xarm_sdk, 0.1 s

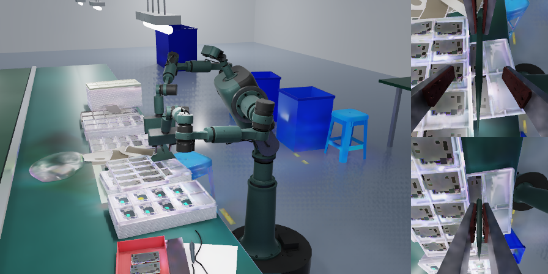R 584 -36 156, 0 0 -100, -99 -15 0, 6. L 576 29 150, 9 -53 -84, -99 -15 -1, 60. Base. Head 11 62. Camera 638 1837 871, -14 -93 -34, -99 15 0
right.set_servo_cartesian([584.2, -36.1, 155.8, -179.7, 0.1, -81.3])
right.set_gripper_position(59)
left.set_servo_cartesian([575.5, 28.6, 149.8, -179.6, -32.7, -81.5])
left.set_gripper_position(595)
base.move(0.0, 0.0, 0.0)
head.move(11.1, 62.0)

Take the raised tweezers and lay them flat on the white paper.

right.set_servo_cartesian([584.2, -36.3, 155.8, -179.7, 0.1, -81.3])
right.set_gripper_position(0)
left.set_servo_cartesian([575.5, 28.6, 149.8, -179.6, -32.7, -81.6])
left.set_gripper_position(533)
